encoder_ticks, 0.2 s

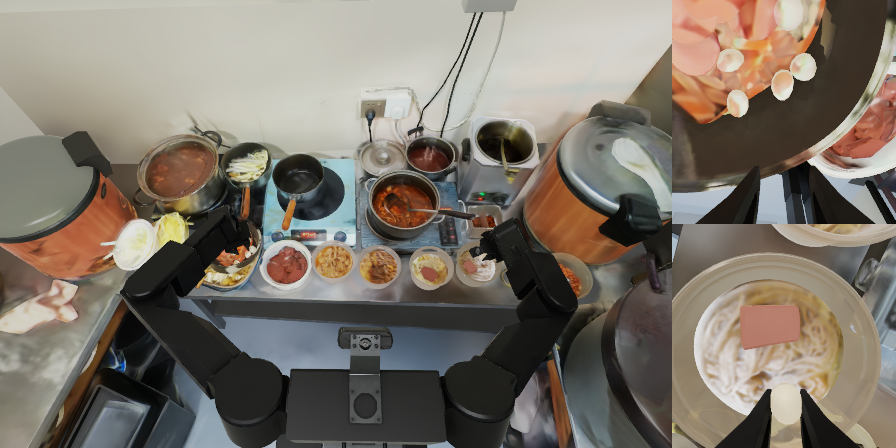R joints -59 42 69 -47 58 62 -50, 505 -422 103, 2 20 -98, 92 37 10, 18. L joints 70 -49 -88 74 104 42 -71, 480 357 177, -10 -14 -99, 36 -93 10, 31. Camera -86 38 1331, 50 2 -87, 2 -100 -1
1376,2525,2837,1509,2706,2755,1476,18,2847,1493,1050,2885,3232,2529,1241,31

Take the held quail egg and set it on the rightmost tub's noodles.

1406,2494,2836,1540,2706,2747,1499,17,2854,1539,999,2767,3205,2568,1204,32
